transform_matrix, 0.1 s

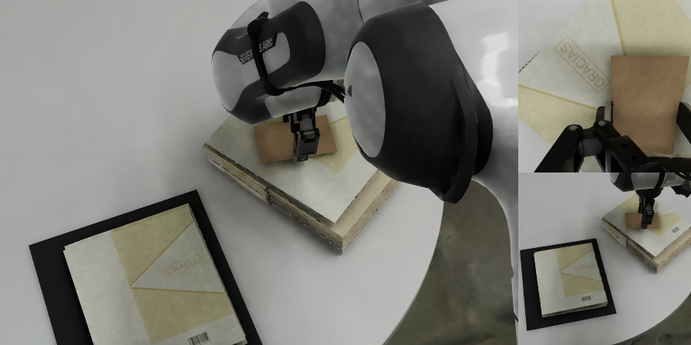R 663 51 78, 0 0 -100, -100 -1 0, 62. Camera 1 217 1032, 54 -9 -84, -17 -98 0
matrix: 0.015 -1.000 0.005 0.663 -1.000 -0.015 0.000 0.051 0.000 -0.005 -1.000 0.078; gripper: 0.062

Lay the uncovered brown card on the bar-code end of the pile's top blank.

matrix: 0.051 -0.999 -0.014 0.620 -0.999 -0.051 -0.002 0.086 0.002 0.015 -1.000 0.112; gripper: 0.048
